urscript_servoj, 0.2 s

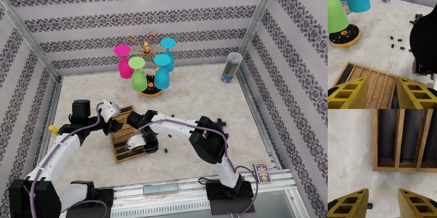R joints 56 120 92 -59 -5 -50, 215 43 51, -5 9 -100, 96 27 -2, 36. L joints -4 69 44 -20 42 34, 298 160 185, 45 -72 -53, -85 -53 0, 35. Camera -127 -14 933, 53 -2 -85, -5 -100 0
servoj([0.9787, 2.1028, 1.6090, -1.0302, -0.0914, -0.8750]) # right
rq_move(155) # right
servoj([-0.0665, 1.1991, 0.7647, -0.3457, 0.7361, 0.5910]) # left
rq_move(160) # left

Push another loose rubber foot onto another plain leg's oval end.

servoj([0.9361, 1.9428, 1.3519, -0.9763, -0.0063, -0.9207]) # right
rq_move(153) # right
servoj([-0.1606, 1.3047, 0.8008, -0.4216, 0.8924, 0.7888]) # left
rq_move(159) # left
